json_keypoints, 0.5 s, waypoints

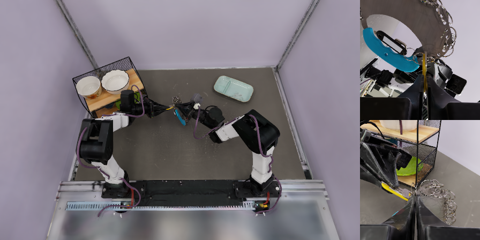R 360 51 170, 52 84 18, 84 -54 6, 2. L 353 107 160, 34 -90 -28, 56 -4 83, 4. Camera -165 16 960, 49 3 -87, 0 -100 -3
{"right": {"points": [297.3, -49.7, 148.4, 350.3, 56.5, 169.4, 368.8, 44.7, 170.7]}, "left": {"points": [311.6, 215.0, 192.6, 359.3, 106.7, 169.4, 345.9, 107.7, 149.7]}}

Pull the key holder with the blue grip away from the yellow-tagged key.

{"right": {"points": [290.2, -36.1, 131.9, 345.3, 70.2, 144.7, 362.2, 59.5, 145.8]}, "left": {"points": [301.9, 232.2, 176.6, 349.8, 124.7, 150.9, 338.5, 125.5, 134.3]}}
